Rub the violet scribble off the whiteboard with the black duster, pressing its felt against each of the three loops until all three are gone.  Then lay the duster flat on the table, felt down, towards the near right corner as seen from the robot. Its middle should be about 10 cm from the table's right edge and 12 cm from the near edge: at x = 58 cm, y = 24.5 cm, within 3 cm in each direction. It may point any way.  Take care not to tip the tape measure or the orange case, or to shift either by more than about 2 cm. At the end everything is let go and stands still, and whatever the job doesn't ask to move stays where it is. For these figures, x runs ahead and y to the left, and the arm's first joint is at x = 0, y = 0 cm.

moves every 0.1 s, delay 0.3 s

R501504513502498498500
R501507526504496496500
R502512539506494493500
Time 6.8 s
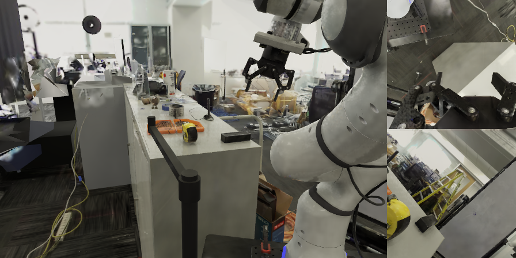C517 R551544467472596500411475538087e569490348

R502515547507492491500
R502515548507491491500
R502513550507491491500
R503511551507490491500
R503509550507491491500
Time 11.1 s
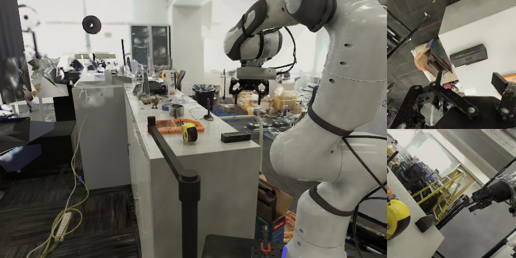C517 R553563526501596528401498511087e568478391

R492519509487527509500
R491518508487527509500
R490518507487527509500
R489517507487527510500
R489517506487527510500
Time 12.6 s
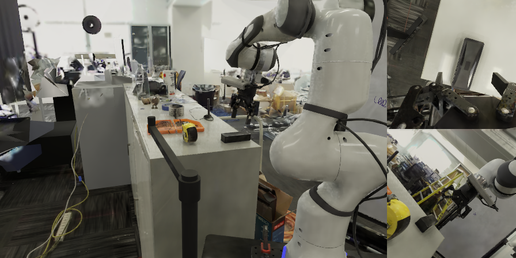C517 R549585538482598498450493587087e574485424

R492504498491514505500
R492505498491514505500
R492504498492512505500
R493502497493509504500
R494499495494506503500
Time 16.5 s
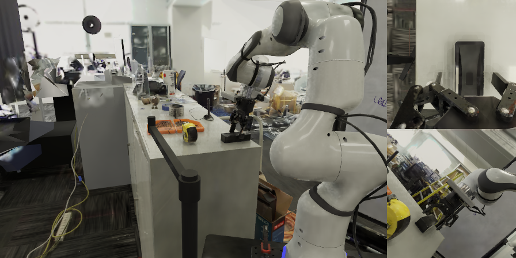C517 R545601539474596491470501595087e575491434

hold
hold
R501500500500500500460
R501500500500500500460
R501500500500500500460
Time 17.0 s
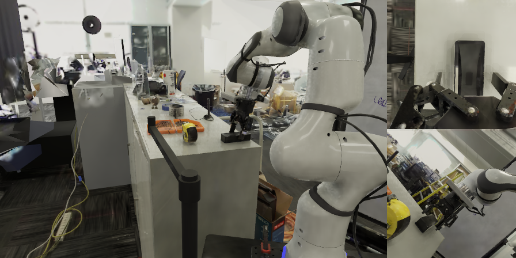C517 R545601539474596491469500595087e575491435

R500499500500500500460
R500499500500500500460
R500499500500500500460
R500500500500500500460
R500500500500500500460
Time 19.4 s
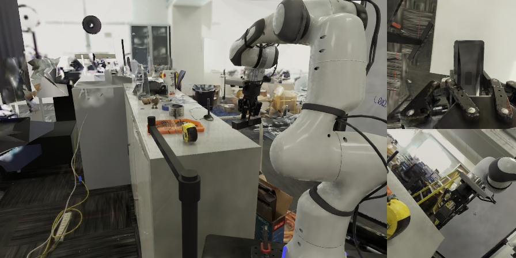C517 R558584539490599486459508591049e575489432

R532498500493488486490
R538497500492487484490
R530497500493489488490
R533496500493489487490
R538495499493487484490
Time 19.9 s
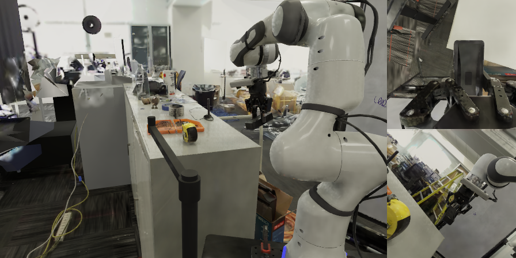C517 R573582537513597480447523582049e575490434

R531495499494490487490
R533495499493489486490
R538495498492487484490
R531495498493490487490
R533496497493489486490
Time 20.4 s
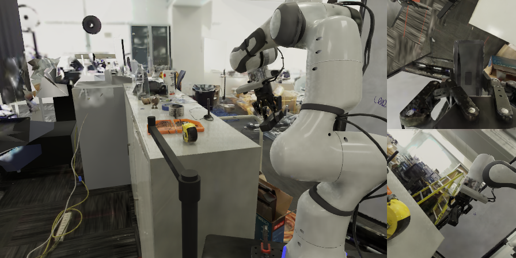C517 R584582537530593478442536573049e574492435

R538495496493487484490
R531495495494490487490
R534496494493489486490
R538495495493487484490
R530496496495489487490
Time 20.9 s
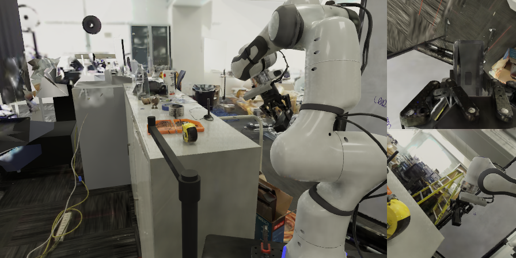C517 R599581537551583479439552560049e574492437

R533496496495488486490
R537496497495485484490
R530495498496488487490
R533495496495487487490
R537492495495485485490
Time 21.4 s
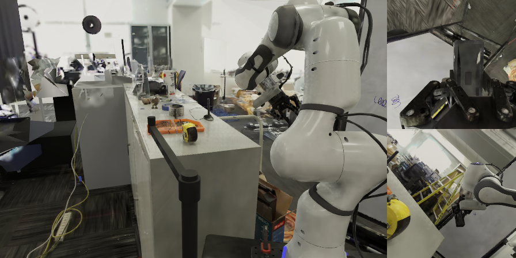C517 R612581537568571482443567547049e574492437

R529492496496488488490
R532492494495487487490
R535491494495485485490
R527491495496488489490
R531493494496487488490
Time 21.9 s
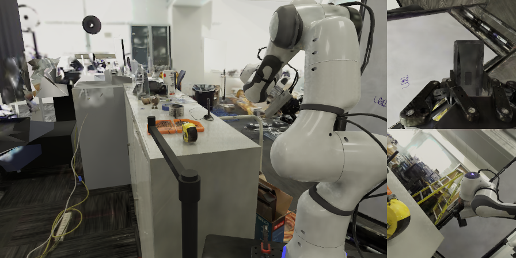C517 R624581537581558488449578536049e575492436

R535491494495485486490
R527492495496488489490
R531493494496487488490
R535493495496486486490
R527493496498489489490
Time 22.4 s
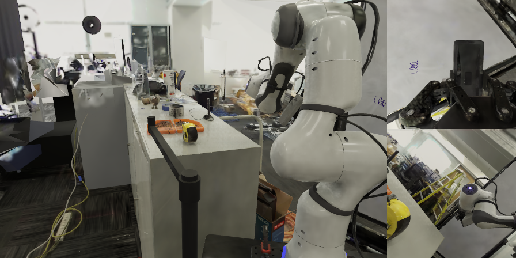C517 R637580537591542498460589523049e576491435

R531495494498488488490
R534494495498486486490
R526494496499489490490
R528496494499489490490
R526494496499489490490
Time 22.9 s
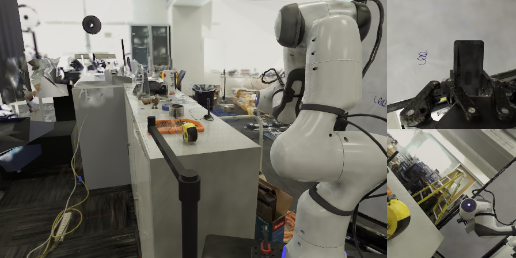C517 R651579536597523512476597510049e578491434

R526494498499488490490
R518496497500491494490
R515497498500493495490
R512497499500493496490
R512497501501493496490
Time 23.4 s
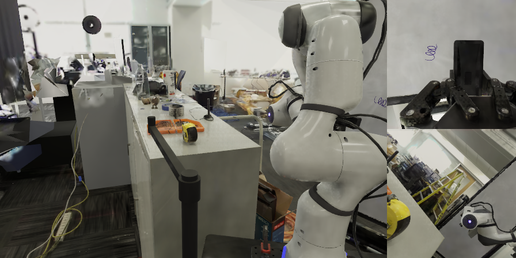C517 R662578535597510524490599502049e580491433

R512498500501494497490
R511499500501495497490
R510499500501495497490
R509500501501495497490
R510500501501495498490
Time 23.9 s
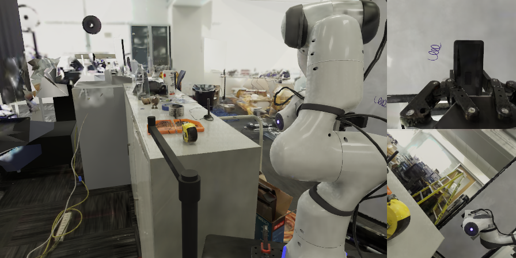C517 R667577535595504530497600499049e582491433

R508501501502497499490
R505501501502498500490
R502501502502498501490
R501501503502498501490
R501501503502498501490
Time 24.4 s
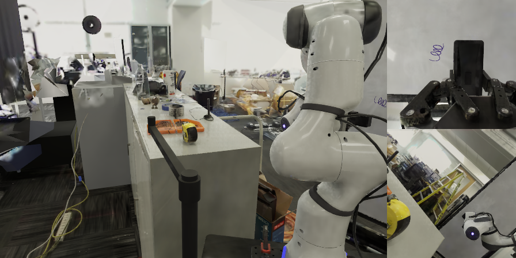C517 R670577534594500533501600498049e583491433

R501501502503498501490
R501501501
hold
hold
hold
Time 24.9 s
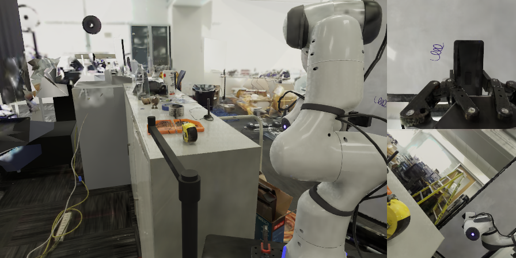C517 R670577535594500535500600499049e583491433

hold
hold
R513497502
R526494504
R539491506
R547489509
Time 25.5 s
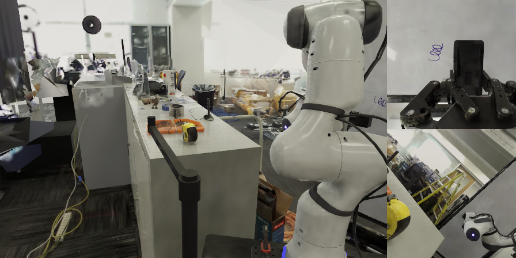C517 R670577535594500535500600500049e583491433

R538492509
R536493511
R534494513
R531493513
R528492511
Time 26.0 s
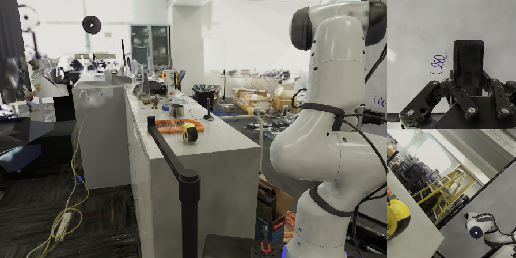C517 R685574535594500535499600500049e587492433

R523490509
R519487507
R513483505
R509480503
R506469502
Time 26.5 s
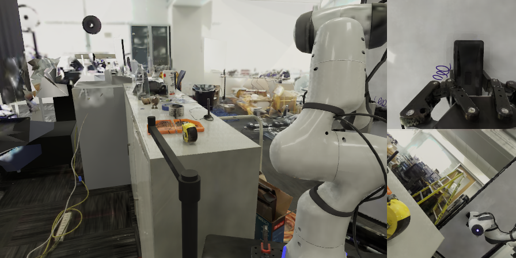C517 R694571536594500535499600501049e590493435

R504456501
R502446502
R501440502
R499448504
R498458505
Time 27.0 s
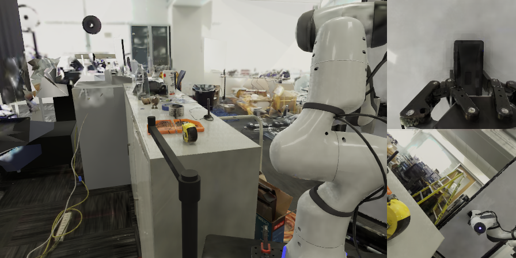C517 R697564536593500536499600502049e590491432

R497477506498502499490
R496493508498502499490
R496511509498502499490
R496525510498502499490
R497537508498502499490
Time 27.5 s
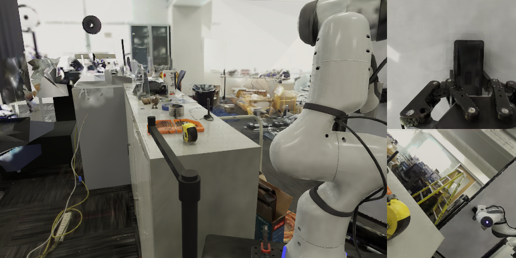C517 R696553537593500537499600502049e589488427

R500544506
R499542503500503498490
R497537502501502498490
R486529501501502498490
R478521501501501497490
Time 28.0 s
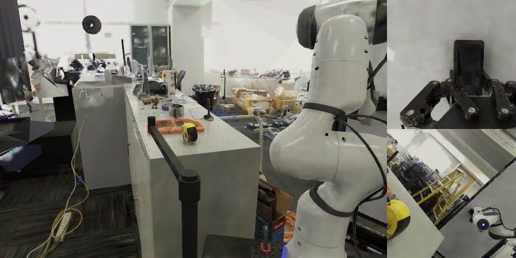C517 R695565538593503536498600499049e590491432

R476513500501501497490
R474507499502501497490
R477503497502502497490
R479501495502502498490
R481500494501503498490
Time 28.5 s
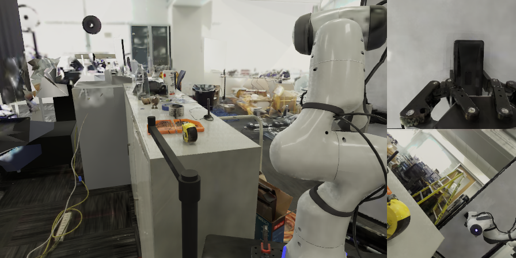C517 R690575538593503537498600498049e590494436

R484498494501503498490
R485496494501503498490
R486496493502503498490
R486495493502503499490
R486495493502504499490
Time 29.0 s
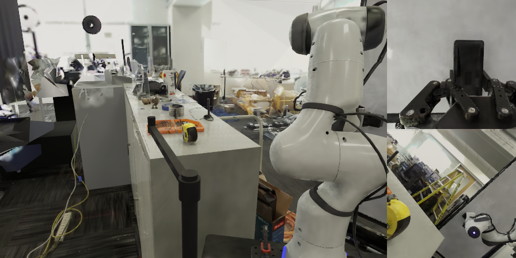C517 R684578539593502538499600498049e588494437

R488494493501504499490
R491492493501503498490
R493492493501503498490
R495491492501503498490
R495491493501503498490
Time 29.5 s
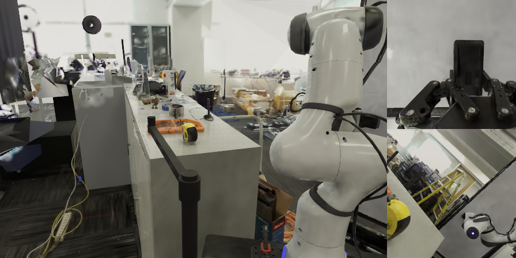C517 R681580539593502537498600499049e587494437

R495491493501503498490
R495492495
R496494496
R498497497
R500499498
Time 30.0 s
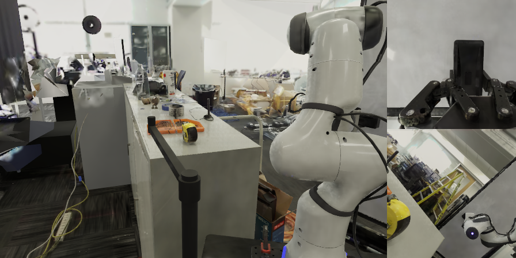C517 R681578537593500536500600500049e587494437

hold
hold
hold
hold
R486501502497500504490
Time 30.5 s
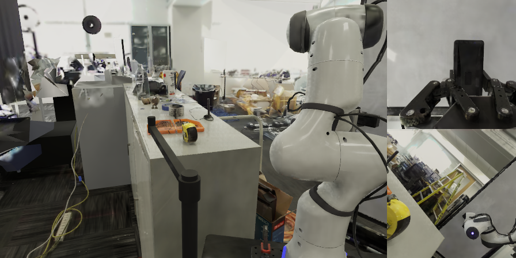C517 R680578537594500535500600500049e586493436

R472501503494500508490
R458502504492499512490
R450501504491498514490
R448500503490498515490
R461500500493498512490
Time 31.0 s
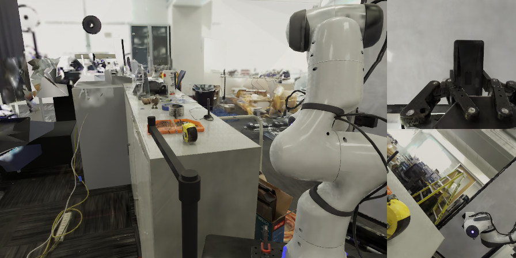C517 R674578537594505533496600496049e585492434

R462501500493498512490
R462504500492498513490
R456505501491498515490
R464503503493498512490
R462502503493498512490
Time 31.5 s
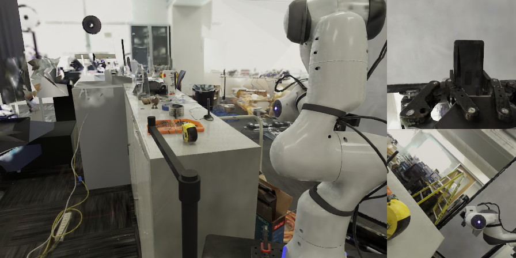C517 R659578538592521532482597486049e581488428

R460503503492498512490
R455504503491498514490
R463502504493498511490
R462500506494498511490
R461501506493498512490
